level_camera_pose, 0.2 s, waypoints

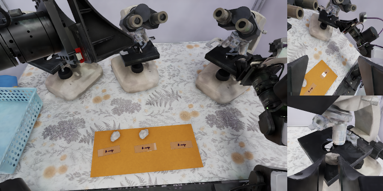R 313 364 416, -6 -8 99, 100 0 6, 22. L -58 173 261, 77 10 63, 59 -49 -64, 87. Camera 571, -1 79 61, 100 1 0
R578591354494492599600500506022 L486543315577510563559451436087

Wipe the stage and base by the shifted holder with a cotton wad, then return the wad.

R573593352496496600600500504000
